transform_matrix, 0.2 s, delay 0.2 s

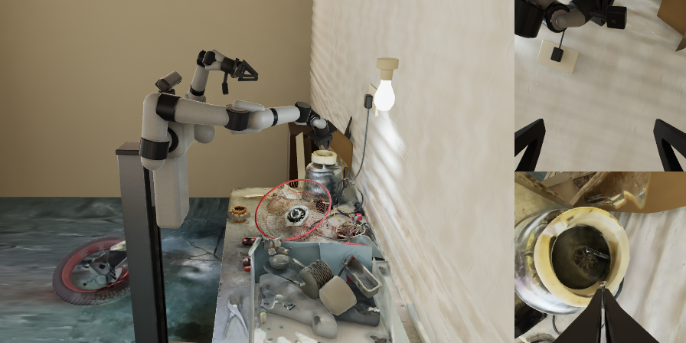R 559 225 227, 23 51 -83, 79 40 47, 2. L 273 242 498, 93 -2 -36, -9 95 -31, 89. Camera 475 -1756 837, -9 94 -34, 100 10 0
right matrix: -0.567 0.790 0.233 0.559 0.764 0.397 0.509 0.225 0.310 0.466 -0.829 0.227; gripper: 0.002
left matrix: -0.344 -0.093 0.935 0.273 -0.321 0.947 -0.024 0.242 -0.883 -0.308 -0.355 0.498; gripper: 0.089

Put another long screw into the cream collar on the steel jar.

right matrix: -0.564 0.786 0.254 0.564 0.767 0.385 0.513 0.253 0.305 0.484 -0.820 0.210; gripper: 0.000
